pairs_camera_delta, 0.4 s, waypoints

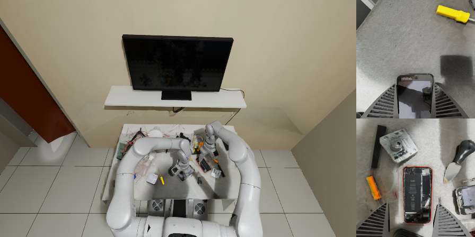R 211 317 1292, -3 66 75, -89 33 -33, 81. L 31 432 1246, -4 67 74, -64 -58 49, 62. Camera 1247, 3 -66 -75

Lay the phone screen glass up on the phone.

R: position x=+0 y=-1 z=+0 rotation rx=+0.1 ry=+0.0 rz=+0.0 grip=+1 | L: position x=-3 y=-15 z=-21 rotation rx=-0.6 ry=-0.7 rz=-4.0 grip=-10
